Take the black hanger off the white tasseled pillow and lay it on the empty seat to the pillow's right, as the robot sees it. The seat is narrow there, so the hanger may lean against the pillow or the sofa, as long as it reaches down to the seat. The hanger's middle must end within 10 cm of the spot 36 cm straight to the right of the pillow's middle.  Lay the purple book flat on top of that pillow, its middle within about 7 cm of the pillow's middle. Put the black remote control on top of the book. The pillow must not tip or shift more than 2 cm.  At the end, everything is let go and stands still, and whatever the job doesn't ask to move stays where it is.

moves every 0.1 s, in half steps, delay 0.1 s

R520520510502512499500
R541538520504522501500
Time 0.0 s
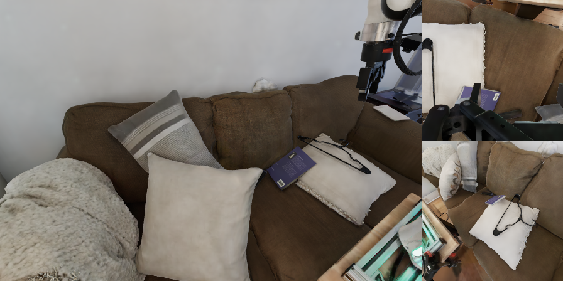C535 R629562405518597485423505437088e667473308

R557552529504530501500
R570562537506536500500
R573566540508538499500
R571564539508538497500
R571564539509538497500
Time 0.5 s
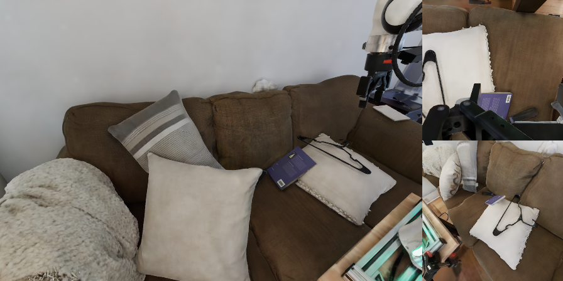C535 R639571410514598484413505452088e666472310

R571562539509538497500
R570560537509536497500
R573562538508538497500
R573564538507538496500
R571562539507538496500
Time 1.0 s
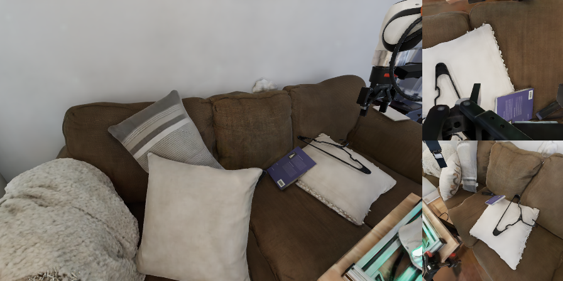C535 R652584416510598484403506475088e664472317

R573564538507538496500
R573564540507538496500
R573562538507538496500
R573564538507538496500
R573564540508538497500
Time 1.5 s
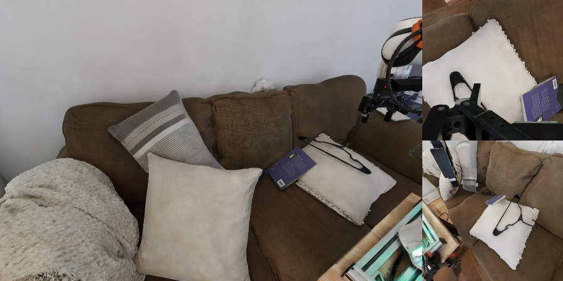C535 R663594421508599485400507495088e662471325

R569562540508538497500
R569562542508538497500
R567562542506540500500
R566560545506540500500
R569562546506540500500
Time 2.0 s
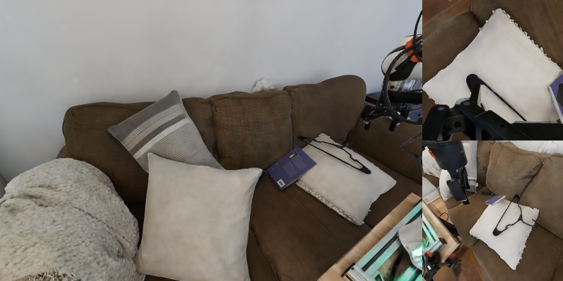C535 R675605426506599488402508517088e661472336

R570564550506540498500
R568562549506540498500
R568566549506540498500
R569568548506542498500
R564566544506538498500
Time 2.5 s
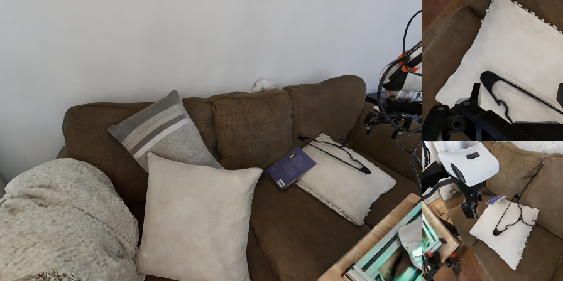C535 R688618433503599490409507542088e661476352

R563570542506540498500
R561576542506542498500
R554570539506538498500
R549576538506540498500
R544582536508540499500
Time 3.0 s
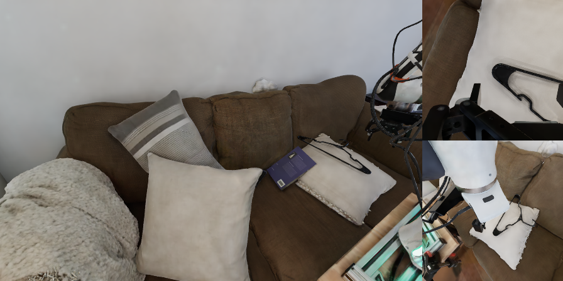C535 R697629437501600492420506560088e661482364

R537578534508538499500
R532586531506538500500
R527588529506538500500
R523586530506538500500
R517566526506528500500
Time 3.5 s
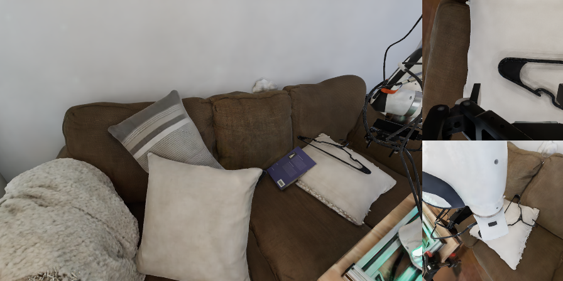C535 R703643440500600496435504576088e663491376

R512558523506524500500
R507548521506522500500
R505542520506522500500
R504538518504520501500
R504534518504518501500
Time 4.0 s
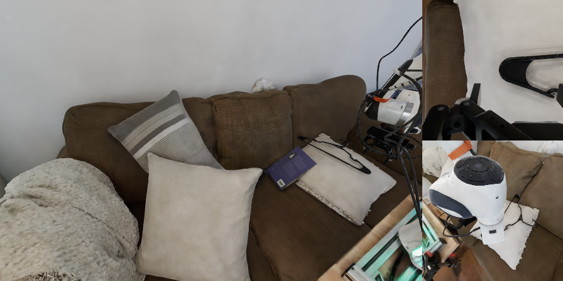C535 R704653441500600497445503584088e664498383

R504528518504514501500
R504526518504514501500
R503524516504514501500
R503524516506514500500
R505520513506512500500
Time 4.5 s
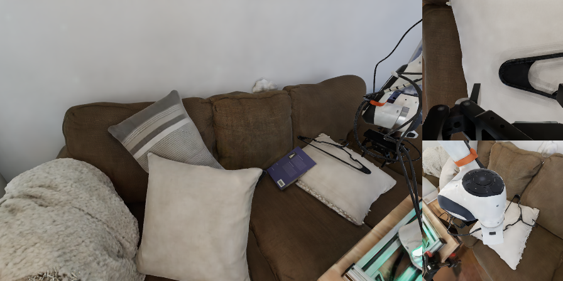C535 R705658441500600498451502587088e665501386

R503514514504510501500
R503508514504508501500
R503504514504506501500
R503502514504506501500
R502502512503504501500
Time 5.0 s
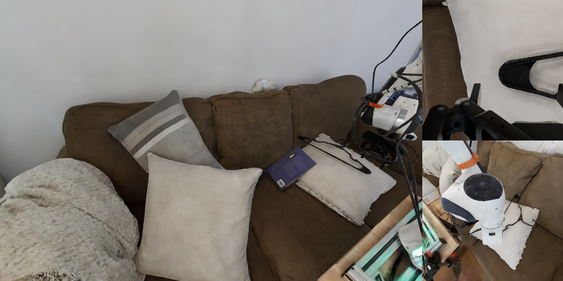C535 R705660441501600498453502588088e666503387

R501502510
R501502508
R499502504
hold
hold
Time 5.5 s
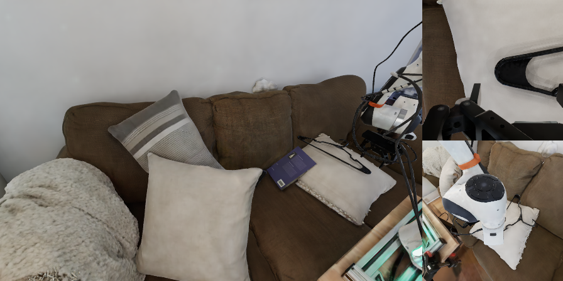C535 R705660443500600500455500589088e666503387

hold
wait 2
R501522497500500500488
R501538496500500500488
R503552497500500500491
R506544498
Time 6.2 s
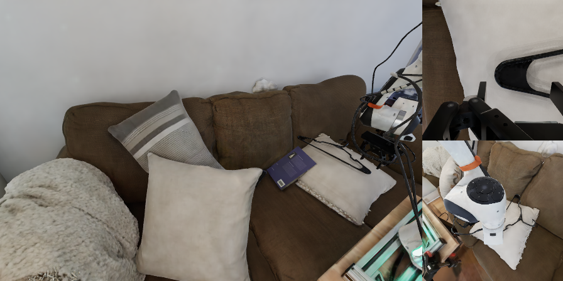C535 R704663442500600499456500590076e667505388

R506540500
R508532504
R506528504
R506524504
R507524502
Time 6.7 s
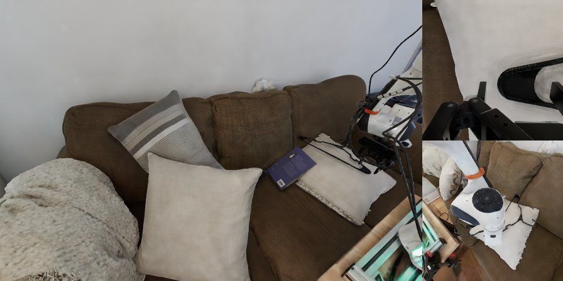C535 R705669442500600499457501590076e669510391

R507522502
R507522502
R507520502
R505514502
R505508502502494499500
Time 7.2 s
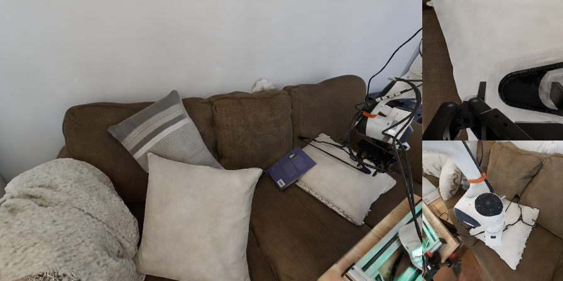C535 R705674442500600499457501590076e670513393

R505502502502494499500
R505500502502494499500
R505500502502494499500
R504500501502494499500
hold
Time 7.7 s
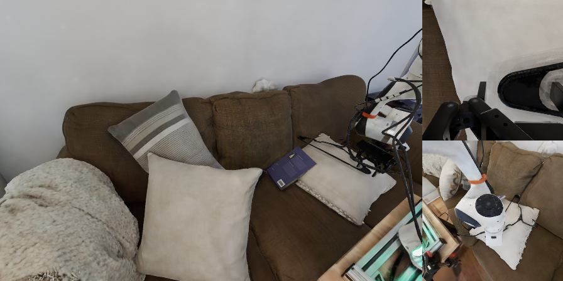C535 R705674442500600499457501590076e670513393

hold
hold
hold
hold
hold
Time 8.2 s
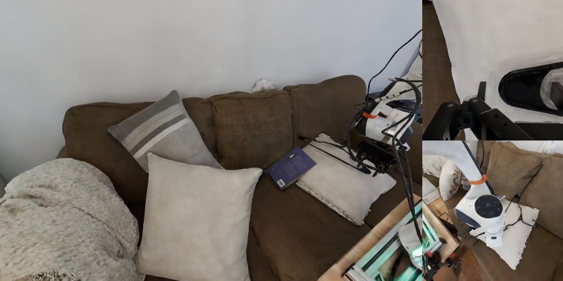C535 R706674442500600500455500589076e671513393

R499498498500500500460
R499498498500500500460
R499498498500500500460
R499498498500500500460
R499498498500500500460
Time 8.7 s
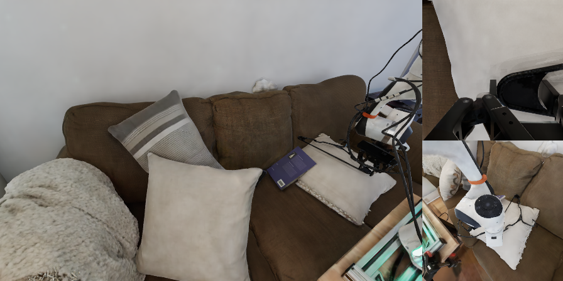C535 R706674442500600500455500589050e671513393

R499498498500500500460
R499498498500500500460
R499498498500500500460
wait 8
R533466491503500497490
R567432481506498494490
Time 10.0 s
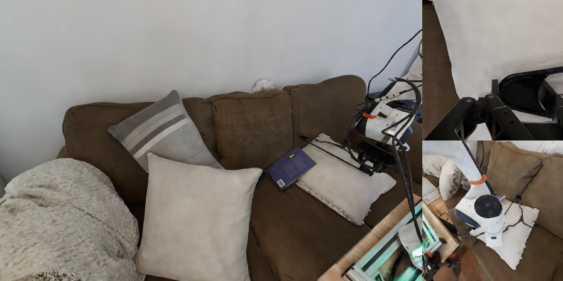C535 R706674442500600500455500589050e671513393

R591422481506498492490
R603424486506498492490
R599436493504496492490
R568458495502496495490
R565480505501494496490
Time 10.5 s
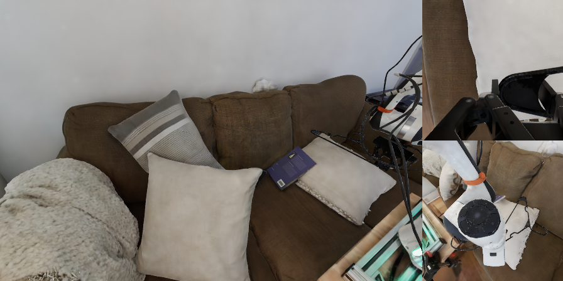C535 R722663441506600506455498589050e675507388

R571494516501494496490
R586500528500494494490
R577504528500496494490
R583512531500496494490
R586520534500494494490
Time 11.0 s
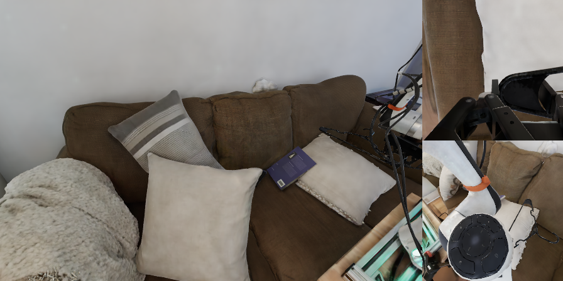C535 R734660443509599509454496589050e680507387

R595522537500494494490
R583522533498494494490
R586522534498494494490
R587522538499494496490
R595522541499494496490
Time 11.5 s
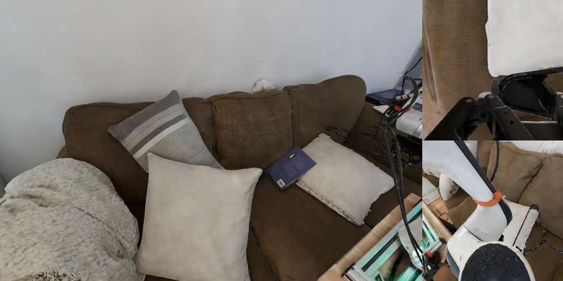C535 R750661448513598513453495588050e687513388

R579522534499494496490
R581532533498494494490
R582542535498494494490
R586550540500494494490
R571546535499494496490
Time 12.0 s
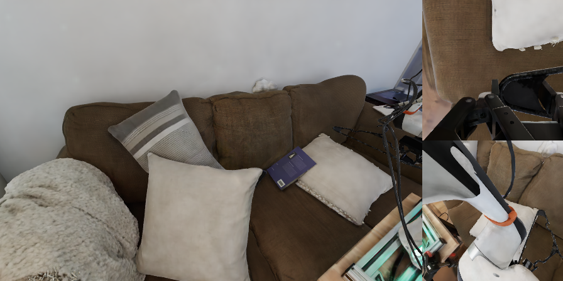C535 R763663452516597515452495588050e692520389

R562562534499494496490
R553578532499494496490
R550594534499494496490
R540582531499494496490
R531590528499494496490
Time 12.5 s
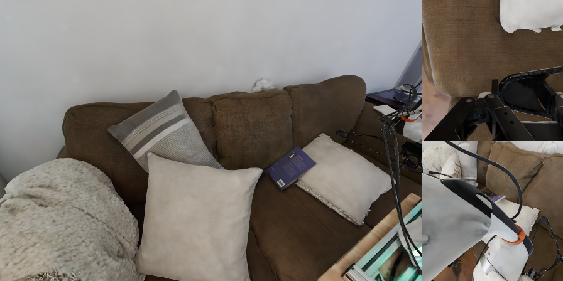C535 R774674455519597516451495587050e698533391

R522596526499494496490
R517606526499494496490
R514590523500494494490
R512590521497496499490
R509582520494496502490
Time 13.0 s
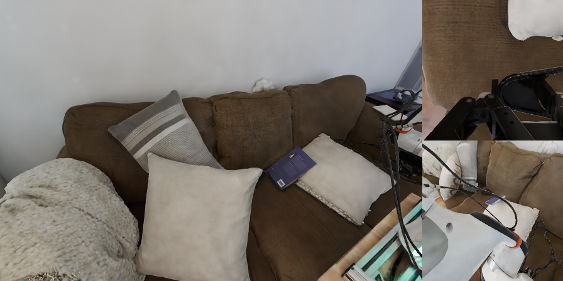C535 R775688456520597516450496587050e700547392

R507576519493498504490
R506568517492498507490
R505550515493500504490
R504544511490500508490
R501540508486500509490
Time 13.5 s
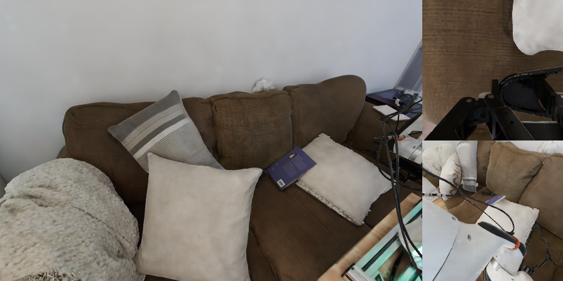C535 R775698457516598514450496586050e702558391

R500538506484500510490
R502536506484500510490
R503536503484500508490
R503536501486500507490
R503536501486500507490
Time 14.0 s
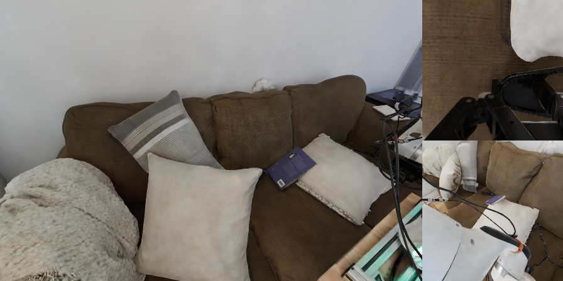C535 R774701457509599509450496586050e703563390

R503530501487500505490
R503524501488500502490
R503518501489500499490
R500516500490500497490
R500514500490500497490
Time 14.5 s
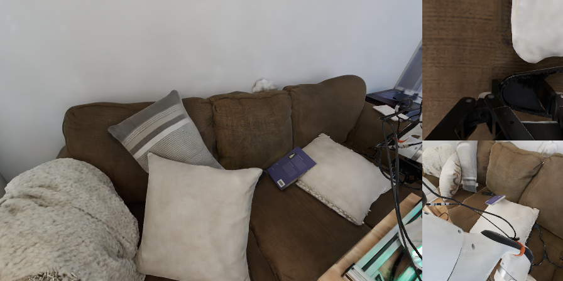C535 R775704457505600507450496587050e703568388

R499512498490500497490
R500510500492500496490
R502504506
R501500508
R500496506
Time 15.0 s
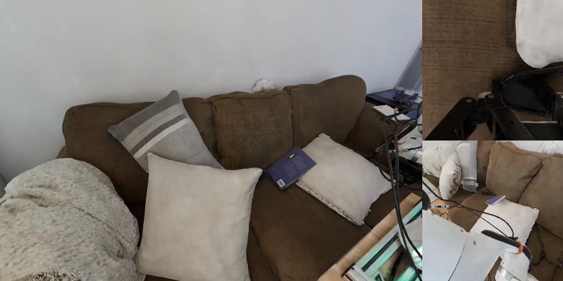C535 R775706456506600503450500587050e703571388

R501496502
hold
R501498496
hold
hold
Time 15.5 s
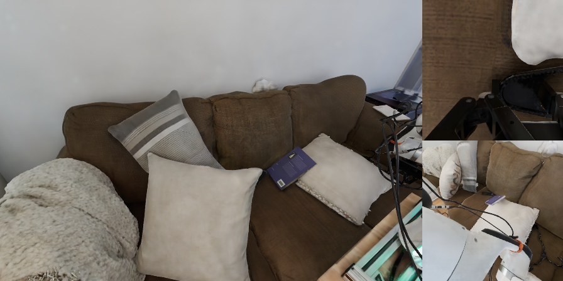C535 R775706457507600503450501586050e702571388

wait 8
R499496503
R499496503
R499496503501500502519
R499498503501500502519
R498500501501500502519
R496500501501500502511
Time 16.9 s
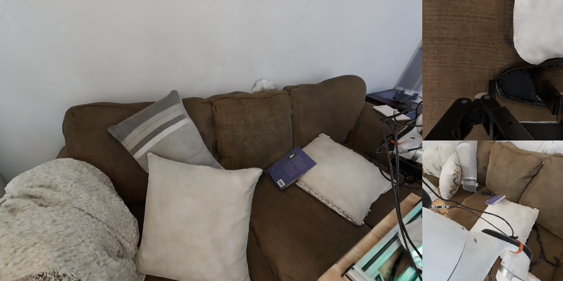C535 R775705457507600503450501587061e702571388

R496502499
hold
hold
hold
hold
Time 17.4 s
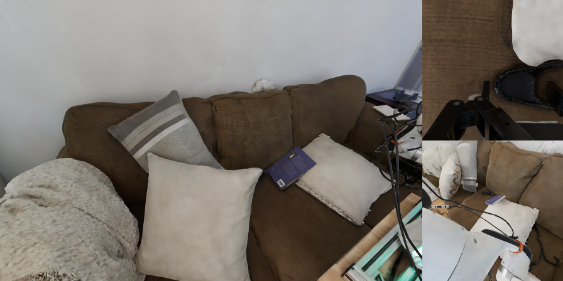C535 R775705457506600503450501587068e703570388

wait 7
R498452501
R496404501
R480362505502490506500
R462338507504480511500
R438334504506472517500
R421340498505466521500
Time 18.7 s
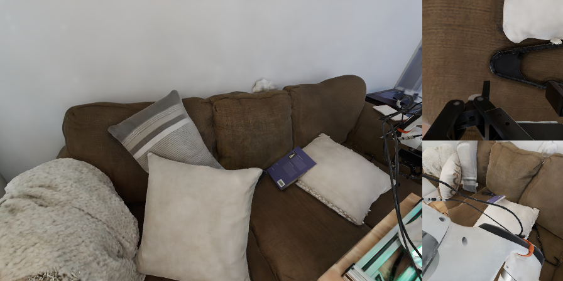C535 R774688460503600505445498583068e703554390

R403354493507464525500
R392366493505464526500
R392398493506468523500
R397424495505470520500
R406448497506474517500
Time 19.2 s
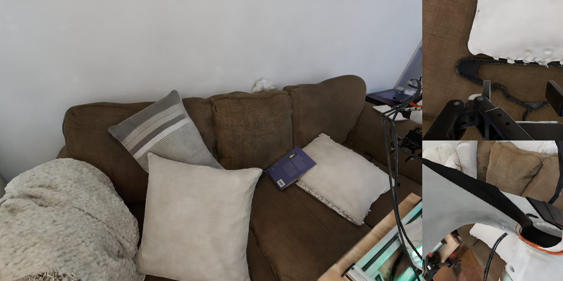C535 R757663463487599508428485568068e701528387

R410466497505474515500
R413474500505476515500
R417478503506476517500
R444484502505484513500
R445488506504486511500
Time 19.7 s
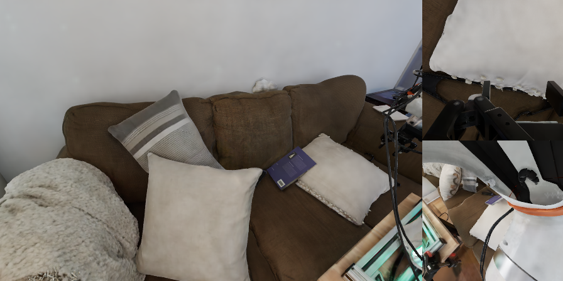C535 R737656465474596507418474552068e699519385

R441490508504486511500
R428492512505484513500
R443494511506488511500
R443496511506488511500
R438498511506486511500
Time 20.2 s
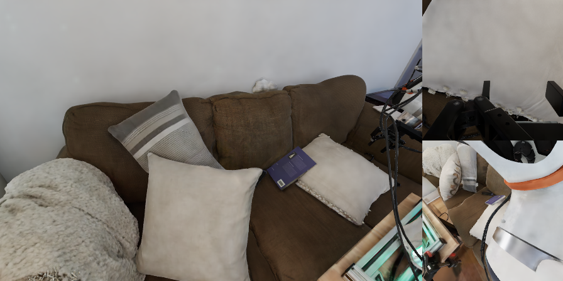C535 R721654467465593505415466539068e697517384

R428498512505484513500
R446498510503490509500
R445498513503490509500
R441498514504488511500
R429498516505484513500
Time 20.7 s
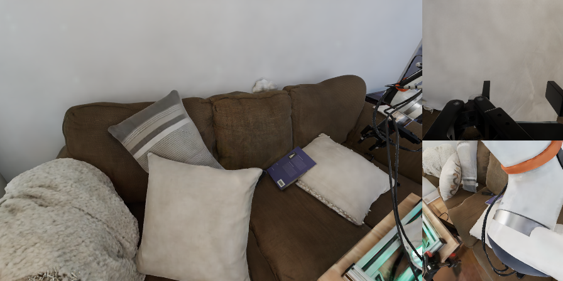C535 R708653469458591503414459529068e696516385

R446500514503488509500
R444502515503488509500
R440506516503488509500
R429506520504486511500
R445510519503490508500
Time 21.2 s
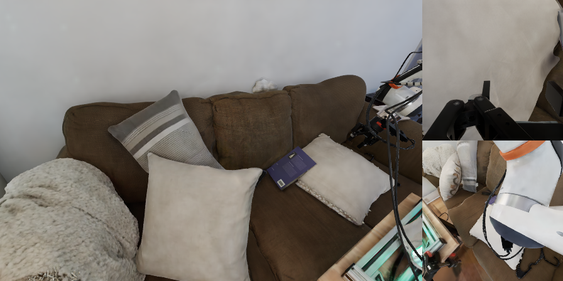C535 R693651471450587500414451516068e694516386

R442512522503490509500
R438514523503488509500
R430516524504486511500
R447518525503490509500
R444520528503490509500
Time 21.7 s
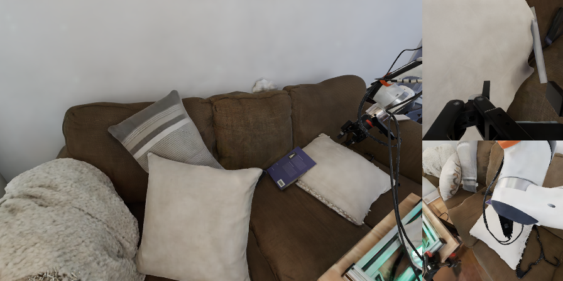C535 R678649473444583495417445504068e692516387

R442518533504488511500
R430518537505486513500
R447520537503490509500
R443522539501490510500
R439522538502488512500
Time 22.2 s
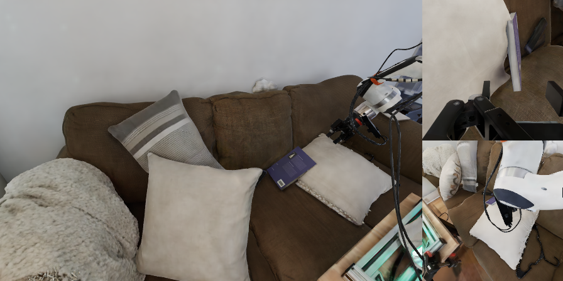C535 R663648474439579490421439493068e690518389

R435520539502486512500
R447522537503490509500
R455524537503492508500
R465526533502492506500
R471526531502494506500
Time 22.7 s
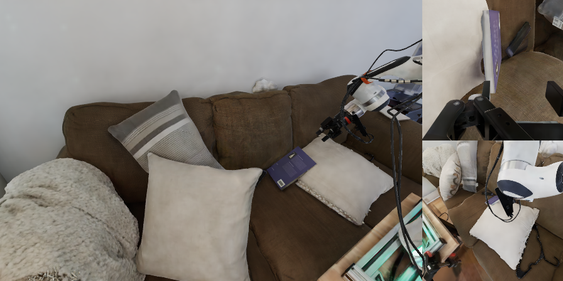C535 R649646477435574485427433483068e687522393

R477526531501496504500
R484528529499498504500
R490528527499498503500
R494528525
R496528525500500500500
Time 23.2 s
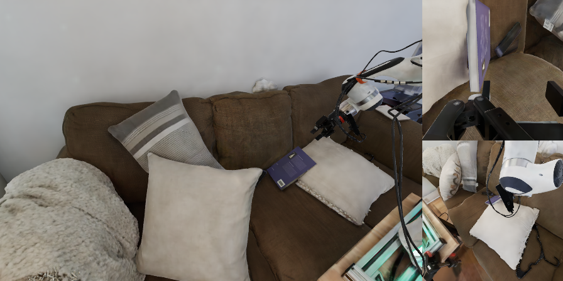C535 R642646478433572482432430478068e685525394

R496528525500500500500
R496528525
R502528523499500498500
R507530521
R513530519
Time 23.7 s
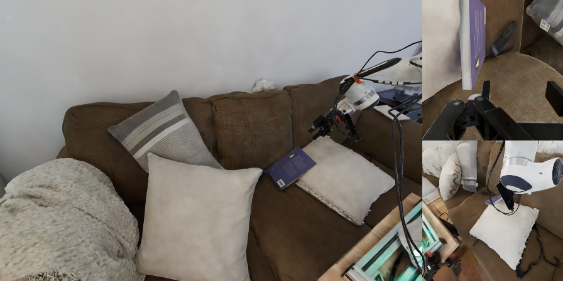C535 R639646479432571481434429476068e685527395

R515530518
R517530518497504497500
R516528516497504497500
R515522514497504497500
R512512511
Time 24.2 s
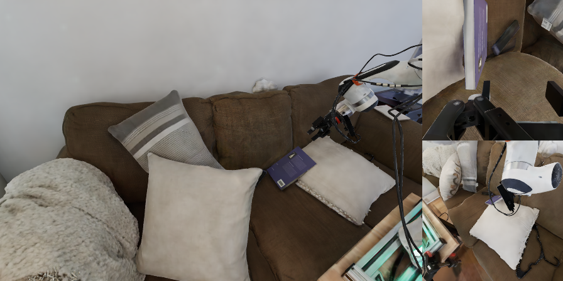C535 R639649481431570481434429476068e685530396

R507502508
R501494504
R498492501
R499494496
R500496494
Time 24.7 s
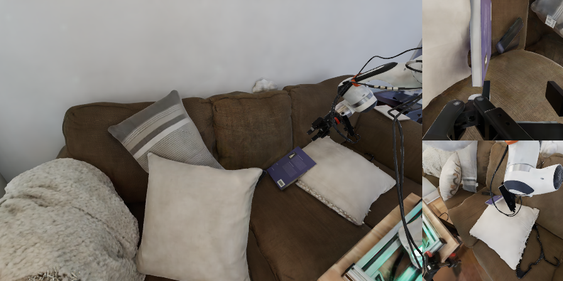C535 R640650483432571481433429478068e684532397

R504498492
R504498494
R502496493
R500496494
R500496494
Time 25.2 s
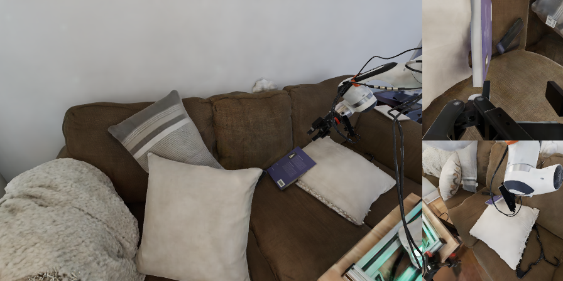C535 R641650482432571481433429478068e684532397

R500496494
R501496496
R501498496
hold
hold
hold
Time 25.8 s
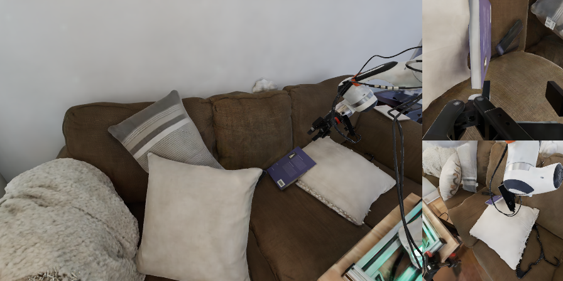C535 R640649481432571481432430478068e684531397

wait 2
R499500504
R498500505
R498500505
R498500505
R504528507502500499473
R512558511502500499473
R517580513502500499476
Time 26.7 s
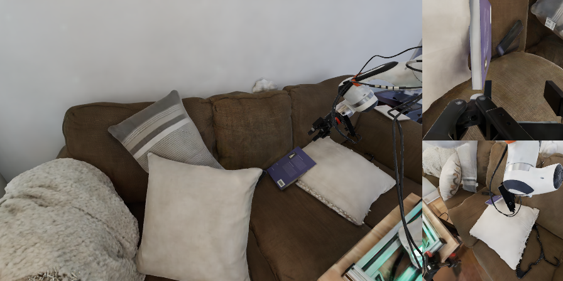C535 R641650481432571481432430478060e684532397

R504602511502500499485
R489612512504498499495
R477608512
R480584515
R475566515
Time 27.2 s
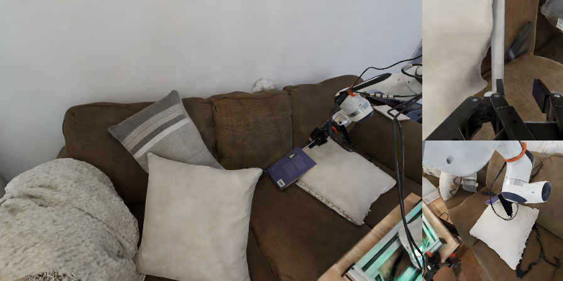C535 R640663480431570481433429480040e684540399

R477552514
R477546512
R481540511
R482538510
R484536510
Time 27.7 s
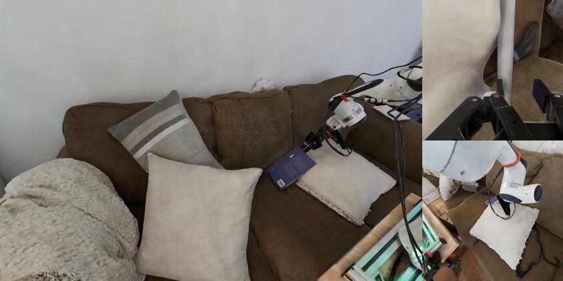C535 R636669479432571480433429479040e682545400

R484538508
R479540507
R474544505
R472544505
R482536508
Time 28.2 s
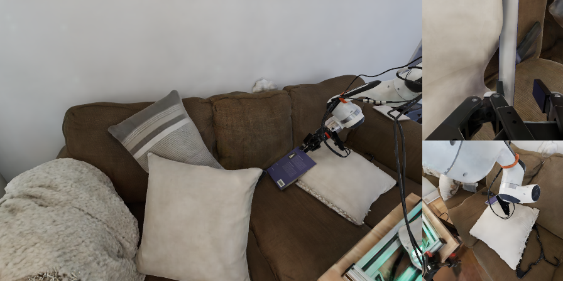C535 R634672479432571480432430479040e681546401

R489526512
R496520514
R497518516
R498518511
R496516508
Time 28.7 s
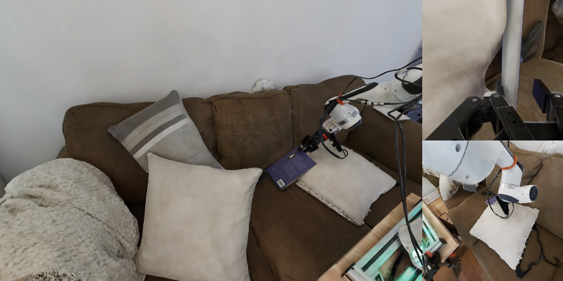C535 R632674479433571481432430478040e680548401

R497510503
R501504502
hold
R504496499
R503496497
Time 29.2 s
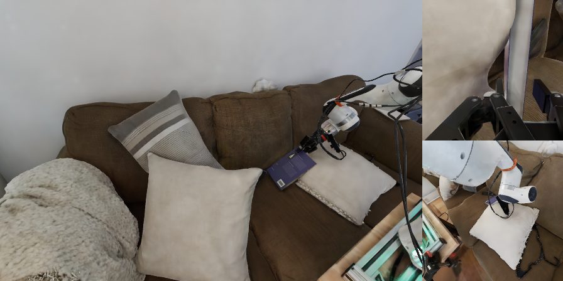C535 R632676480433571482432430477040e679550402

R502498495
R501498496
R501496496
R501496496
R501496496
R501496496
R501496496498500501460
R501496496498500501460
R501496496498500501463
